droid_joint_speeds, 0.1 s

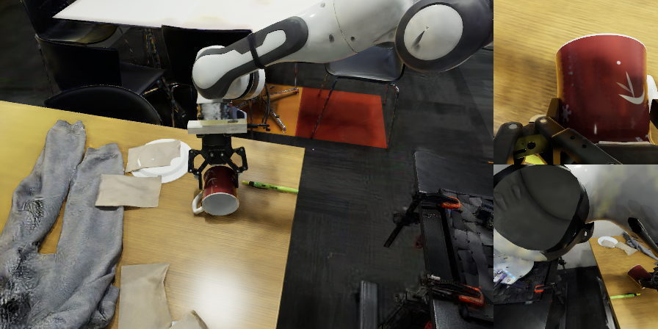R joints -29 76 22 -55 9 106 49, 671 -71 47, -19 59 -78, 95 30 0, 88. Camera 471 423 683, 17 -67 -72, -97 -25 0

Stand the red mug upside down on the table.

[0.00, -0.02, 0.00, -0.04, 0.01, 0.01, 0.00, 0.00]
